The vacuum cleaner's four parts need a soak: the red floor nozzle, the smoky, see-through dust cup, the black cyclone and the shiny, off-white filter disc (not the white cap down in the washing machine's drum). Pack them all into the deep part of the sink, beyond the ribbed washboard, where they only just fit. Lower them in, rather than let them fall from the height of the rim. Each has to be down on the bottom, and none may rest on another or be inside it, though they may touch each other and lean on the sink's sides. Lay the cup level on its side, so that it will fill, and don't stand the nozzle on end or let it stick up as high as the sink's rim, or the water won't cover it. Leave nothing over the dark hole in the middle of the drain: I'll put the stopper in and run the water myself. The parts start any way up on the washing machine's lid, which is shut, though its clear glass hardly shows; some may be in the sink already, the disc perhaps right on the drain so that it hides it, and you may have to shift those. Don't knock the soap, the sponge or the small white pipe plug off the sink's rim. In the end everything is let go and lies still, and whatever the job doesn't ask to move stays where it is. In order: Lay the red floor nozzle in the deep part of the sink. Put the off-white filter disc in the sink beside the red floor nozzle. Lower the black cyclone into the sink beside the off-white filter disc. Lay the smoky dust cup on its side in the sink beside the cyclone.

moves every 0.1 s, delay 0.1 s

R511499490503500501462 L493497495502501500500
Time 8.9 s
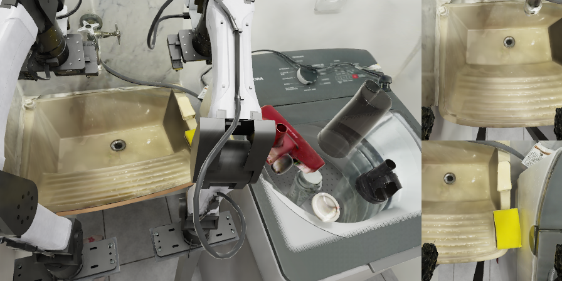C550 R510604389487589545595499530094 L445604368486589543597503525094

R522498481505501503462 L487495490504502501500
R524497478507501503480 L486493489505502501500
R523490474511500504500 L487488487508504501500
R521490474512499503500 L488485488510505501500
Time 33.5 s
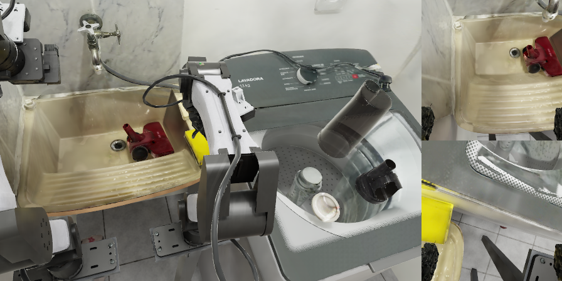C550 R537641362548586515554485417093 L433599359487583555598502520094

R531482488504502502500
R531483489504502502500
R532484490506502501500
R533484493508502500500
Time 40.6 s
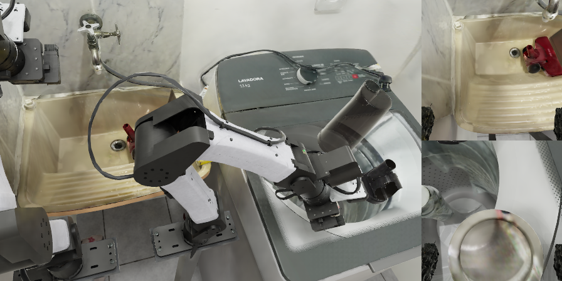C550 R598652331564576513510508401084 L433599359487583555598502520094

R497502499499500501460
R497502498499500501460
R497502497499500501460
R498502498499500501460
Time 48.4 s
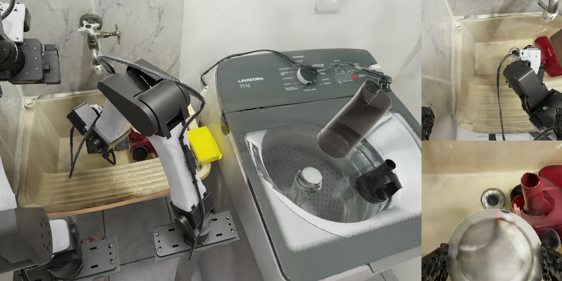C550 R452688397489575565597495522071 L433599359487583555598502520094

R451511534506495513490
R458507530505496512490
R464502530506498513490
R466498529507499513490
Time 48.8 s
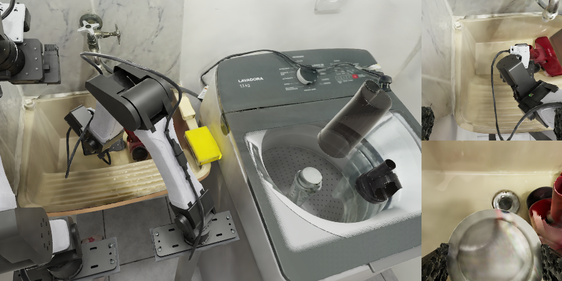C550 R446697401487577563596495526071 L433599359487583555598502520094

R467499529507500513490
R470500527506500512490
R471497525506500512490
R472494523507500512490
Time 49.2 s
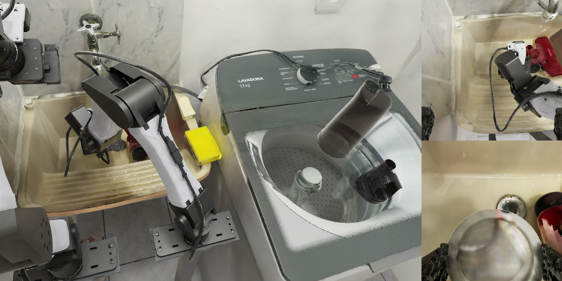C550 R444701405487577563596495527071 L433599359487583555598502520094

R472493522507500512490
R472493522507500512490
R473494523507500512490
R473494523507500512490
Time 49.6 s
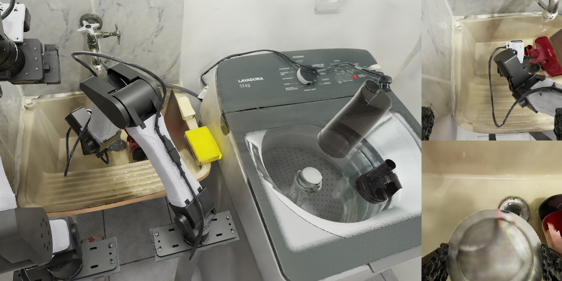C550 R443704406487577563596495527071 L433599359487583555598502520094

R474492521506500512490
R474489519506500512490
R475487518506500512490
R476487517507500512490
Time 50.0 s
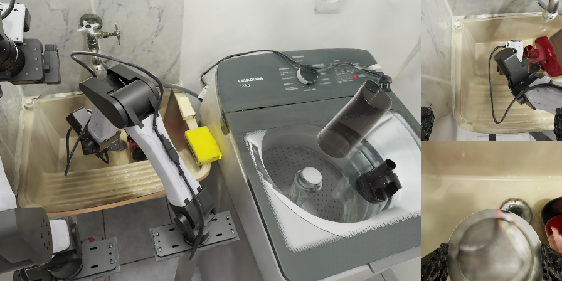C550 R443705407487577563596495527071 L433599359487583555598502520094

R476487517506500512490
R476487516506500512490
R479488515506501511490
R484490511505501509490
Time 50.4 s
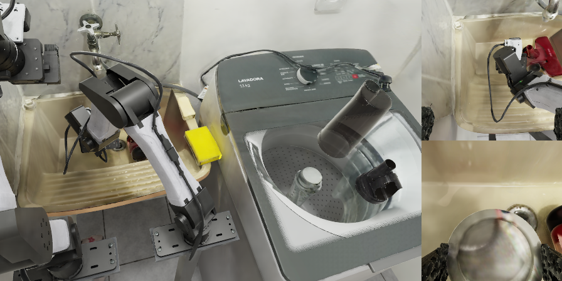C550 R440704409484575564596498527071 L433599359487583555598502520094

R489493507504501507490
R493495504502501505490
R496496503501501503490
R498498501
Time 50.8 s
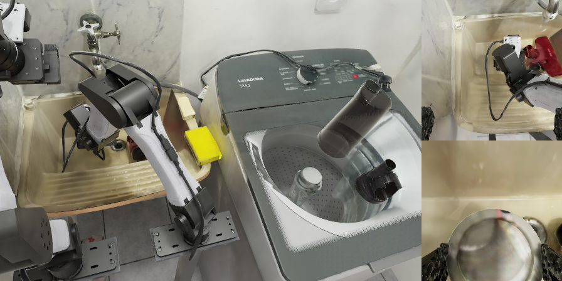C550 R437703411480572567596502527071 L433599359487583555598502520094

hold
hold
hold
hold
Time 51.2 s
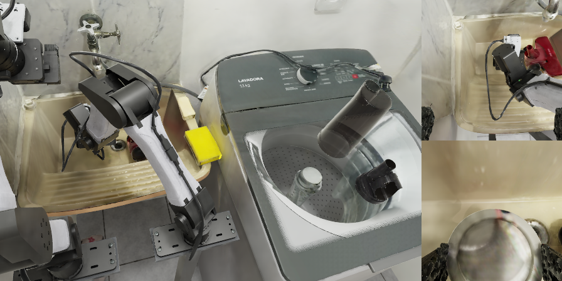C550 R436702412479571567596503527071 L433599359487583555598502520094

R498513506500499499490
R496526513500497498490
R496527513500497498490
R500532514499497497490
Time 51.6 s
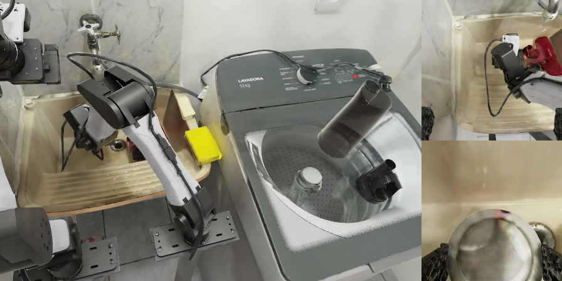C550 R435707414479571567596504526071 L433599359487583555598502520094

R499528515500497497490
R496526517501496498490
R498524514501497498490
R498521511501497497490
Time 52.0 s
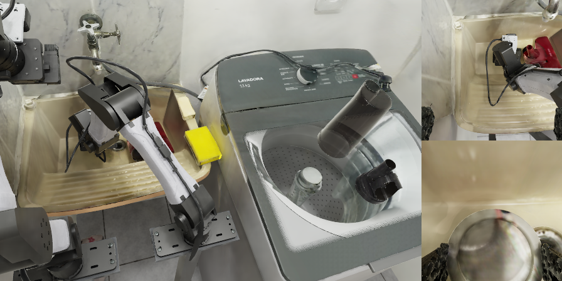C550 R435717419480573566596503526071 L433599359487583555598502520094

R497516509501497498490
R497512508501497498490
R499508505501497498490
R500508505501497498490
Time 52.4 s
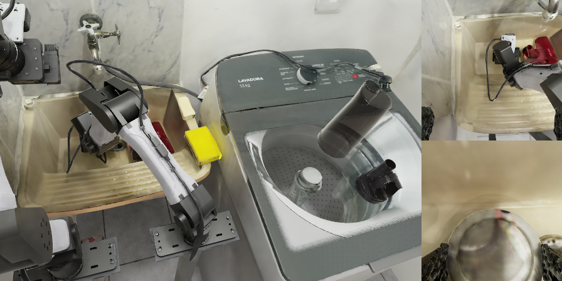C550 R434722422480572566596503526071 L433599359487583555598502520094

R501508504501497498490
R500509505501498498490
R500510505500498498490
R500509505500498498490
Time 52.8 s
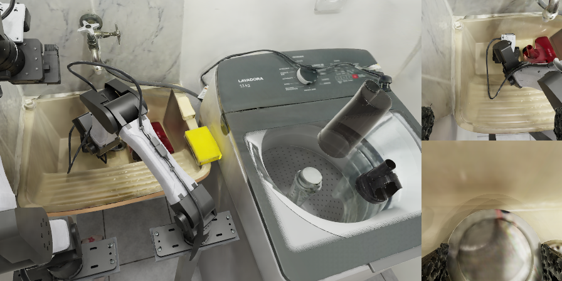C550 R434724423480572566596503526071 L433599359487583555598502520094

R501507503500498497490
R503505501500498497490
R503504499500498497490
R503505498500497497490
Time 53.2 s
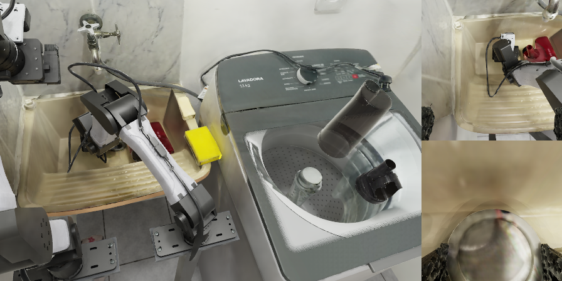C550 R433725425479572567596504526071 L433599359487583555598502520094

R503505498500497497490
R503504498500497497490
R503504499500498497490
R502502499
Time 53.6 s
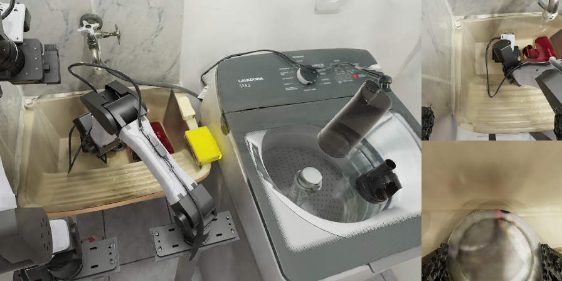C550 R433726425479572566596502527071 L433599359487583555598502520094

R502502499
R502501499
hold
hold
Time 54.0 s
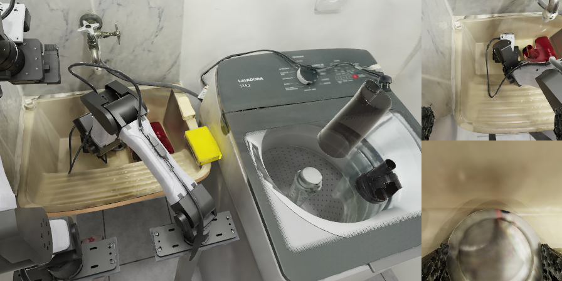C550 R434726424479572566596501528071 L433599359487583555598502520094

hold
hold
hold
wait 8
R500500501500500500514
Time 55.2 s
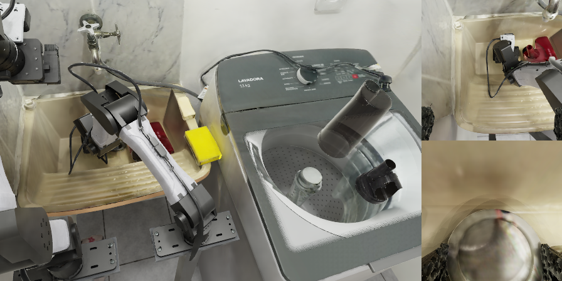C550 R434726424480572566596501529071 L433599359487583555598502520094

R500500501500500500514
R499500501500500500513
R499499500
hold
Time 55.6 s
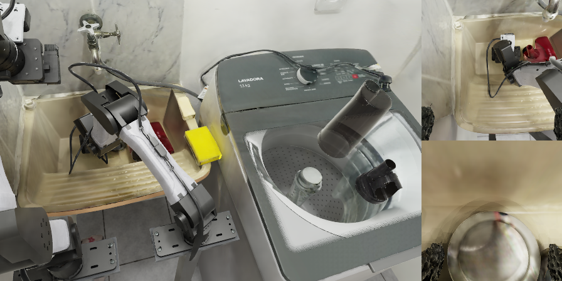C550 R434726424480572566596501528084 L433599359487583555598502520094

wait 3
R501488496
R503477491500501500500
R502458485500501502500
R497437484502501503500
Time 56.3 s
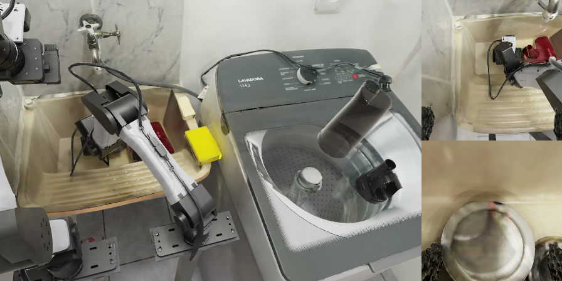C550 R437727422481574565596500528084 L433599359487583555598502520094

R491419483504501506500
R485432489505501506500
R488434482504501506500
R499439474503502505500
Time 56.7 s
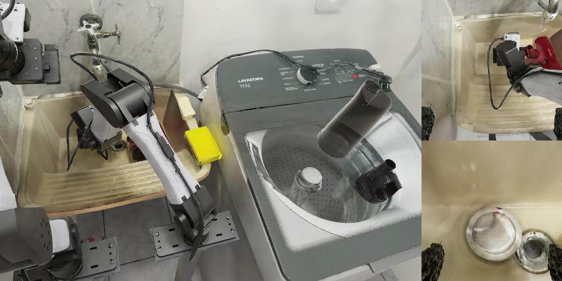C550 R436709418477571567596504529084 L433599359487583555598502520094

R510433465502503504500
R512424465505504506500
R514421467507505507500
R525428467508506506500
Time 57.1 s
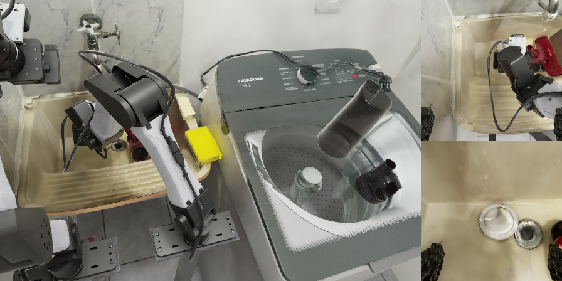C550 R438691407474568569595507529084 L433599359487583555598502520094

R535436467508508504500
R547444472509511502500
R553447476510513501500
R553456484510514500500
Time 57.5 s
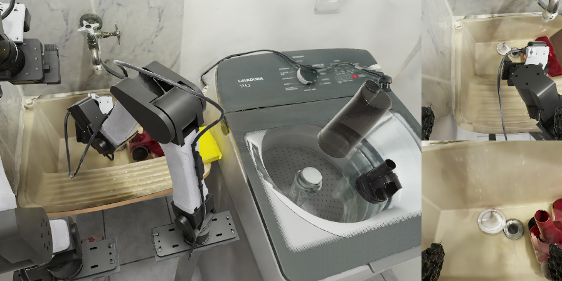C550 R449672398474560575596510525084 L433599359487583555598502520094

R550464489510514499500
R547471491509514498500
R538480493506512498500
R539480495506512498500
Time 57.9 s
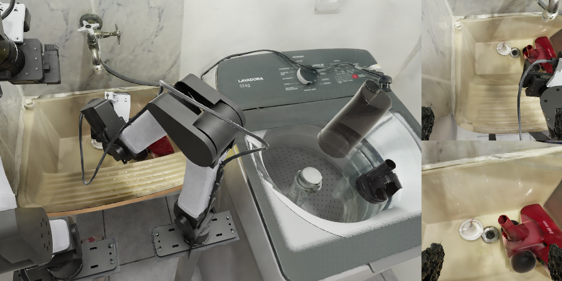C550 R462662394483553583598509515084 L433599359487583555598502520094

R542479497507513498500
R550477497508515498500
R541481498506513498500
R542481498506514498500
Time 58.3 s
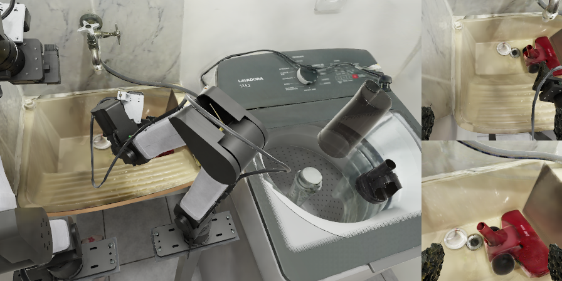C550 R472656393491547588600508506084 L433599359487583555598502520094

R544482497506514497500
R552480496506516497500
R541483496505513497500
R540484495504513497500
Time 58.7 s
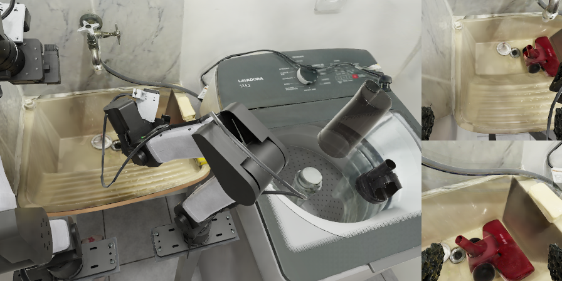C550 R483650393501541591600508495084 L433599359487583555598502520094

R543486493503513496500
R551483492503515496500
R554480490503515497500
R553482489502514496500
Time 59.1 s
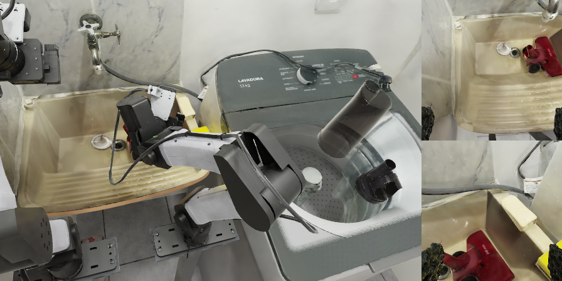C550 R494644393512537592598510483084 L433599359487583555598502520094

R552486487500514495500
R550489486498513495500
R550490485496512496500
R548489486496512497500
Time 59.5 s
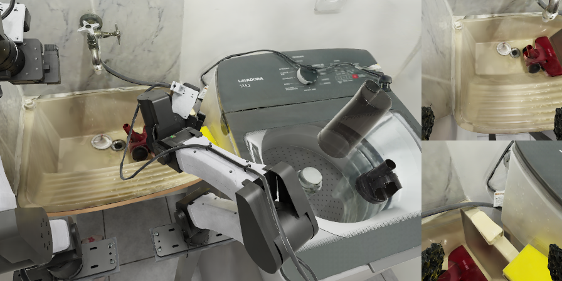C550 R509638391525533591594513469084 L433599359487583555598502520094

R545488486496510498500
R540486487495509500500
R537482488496507501500
R536479489496507503500
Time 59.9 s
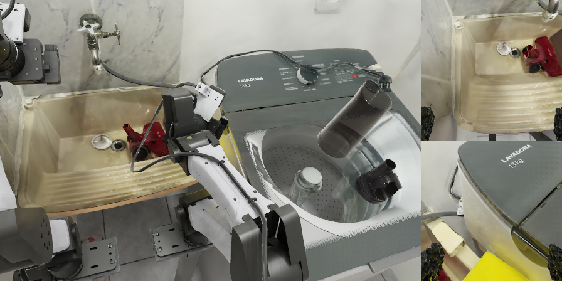C550 R525635388540536585588512454084 L433599359487583555598502520094

R536481488496507503500
R536482488496507503500
R521486490497502502500
R519485490497502503500
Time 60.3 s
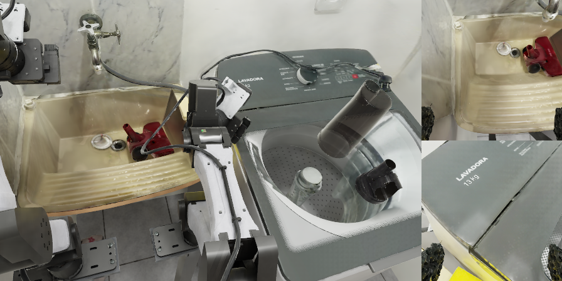C550 R540631385551539577579513440084 L433599359487583555598502520094

R522482488497502503500
R532477486498506504500
R522481489499504503500
R519483489498502503500
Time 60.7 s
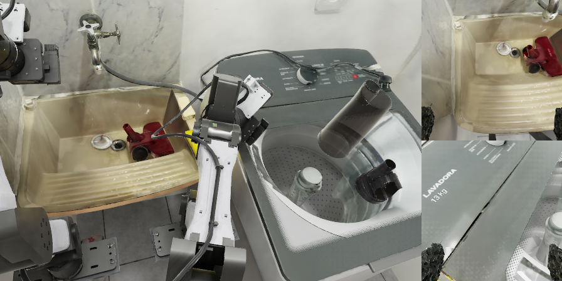C550 R551627381558543570571515432084 L433599359487583555598502520094

R521485488497502503500
R531482484496506503500
R520484489497503502500
R517485489497501502500
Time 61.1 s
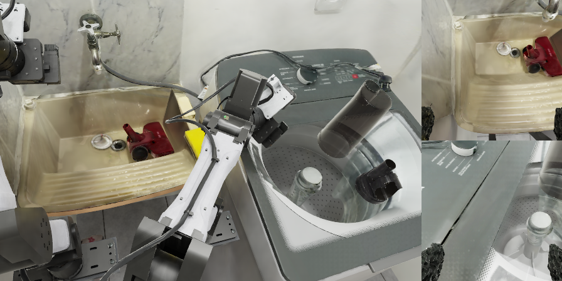C550 R562623376564546562563515424084 L433599359487583555598502520094

R520485486497502503500
R529482481497505503500
R519483487498502502500
R516485487498501502500
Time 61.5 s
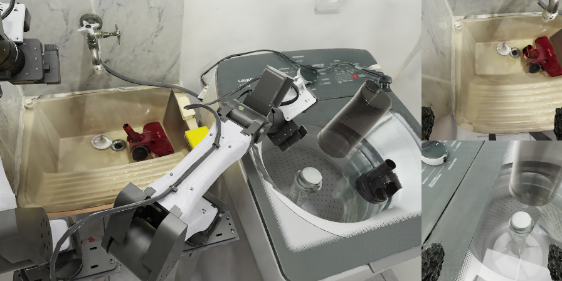C550 R572621371568551553554514417084 L433599359487583555598502520094

R518485484498502503500
R526481478498505503500
R518482485
R515485486499501502500
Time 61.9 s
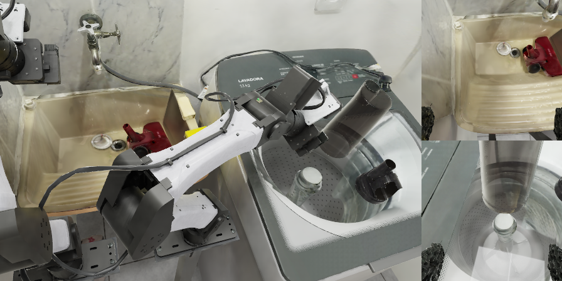C550 R582619364571555545545514412084 L433599359487583555598502520094

R516486483498501503500
R523481477498504503500
R516482484
R514485485499501502500
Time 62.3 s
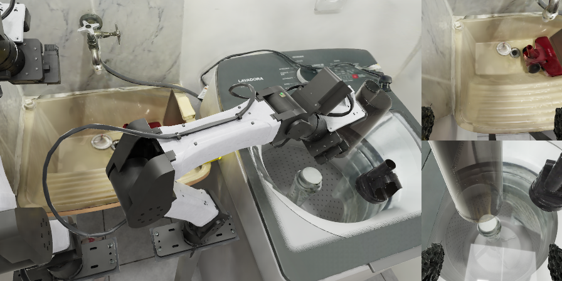C550 R591617357572559537536513408084 L433599359487583555598502520094

R515486482499501503500
R521484477499503503500
R515484483500501502500
R510486488500500501500
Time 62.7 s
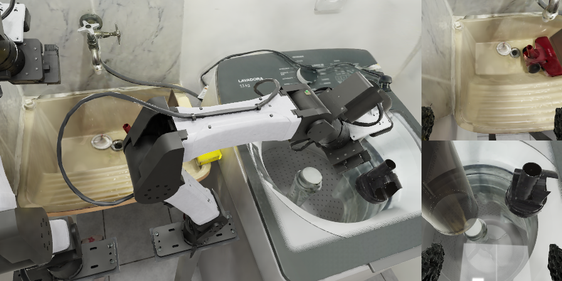C550 R600615349572563530528513405084 L433599359487583555598502520094

R507486490500500501500
R508486490500500501500
R507486491500500501500
R503488494500499501500
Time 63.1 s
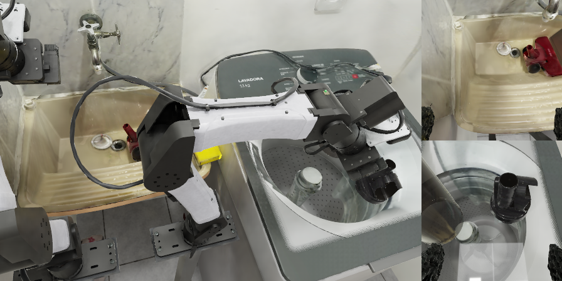C550 R605614344572564526524512404084 L433599359487583555598502520094

R501488496501499500500
R500489496
R500488497501499500500
R501488497
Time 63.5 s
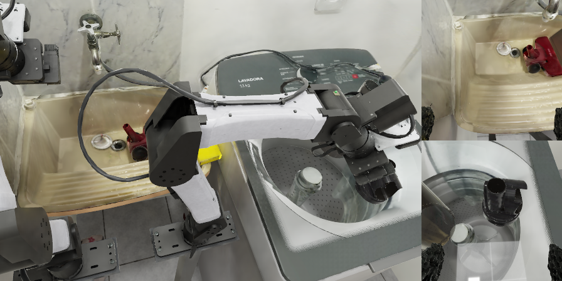C550 R607614341572565524521512403084 L433599359487583555598502520094

R501487498500499500500
R499488499
R496489501
R495490501
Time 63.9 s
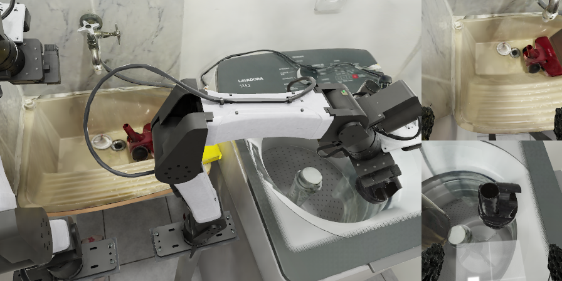C550 R609613340572566523519513403084 L433599359487583555598502520094

R495490501
R495489501
R495489501
R496490502
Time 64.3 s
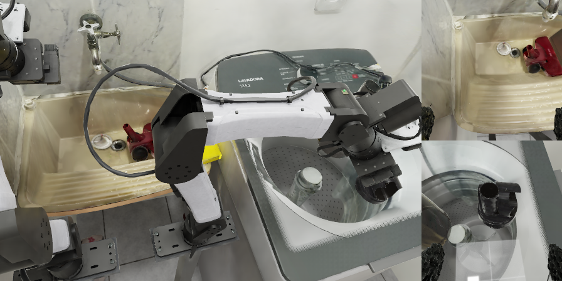C550 R609612340571566523519512403084 L433599359487583555598502520094

R496494502
R496497501
R497497501
R498496500
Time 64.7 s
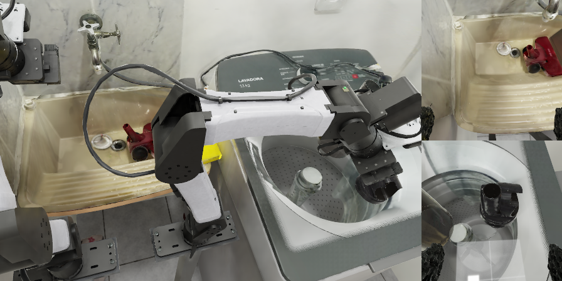C550 R608612340571567524521512403084 L433599359487583555598502520094

R499496500
R499496500
R499496499
R500497499
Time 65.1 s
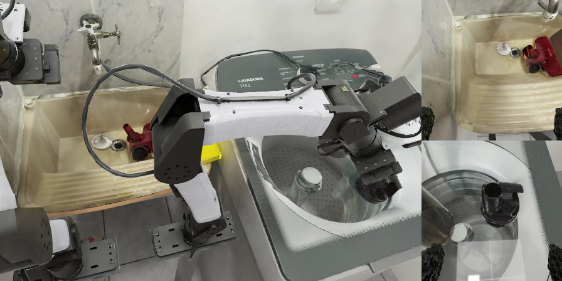C550 R608611340571566524521513403084 L433599359487583555598502520094

hold
hold
hold
R513507505500500499468
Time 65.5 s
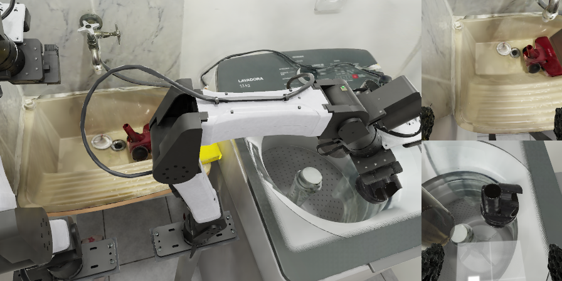C550 R608611340571566524521513403084 L433599359487583555598502520094

R526514509499501498468
R529516510499501498482
R536525512
R538529514
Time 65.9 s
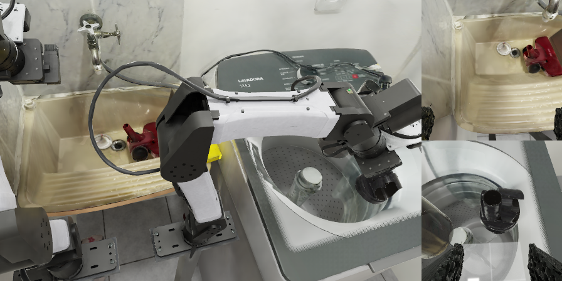C550 R612613341571566524522513403053 L433599359487583555598502520094

R538530514499501498500
R534533512
R529531509
R524527508
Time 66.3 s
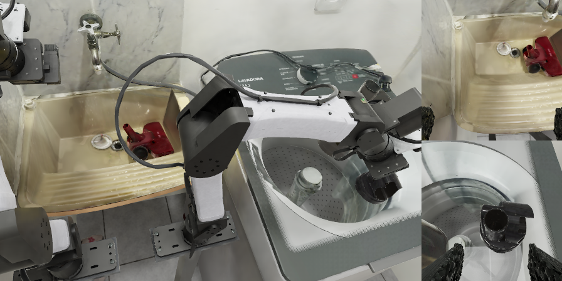C550 R621619344572565525523512403053 L433599359487583555598502520094

R521525507
R516523506
R513523506499502501500
R511524505499502502500
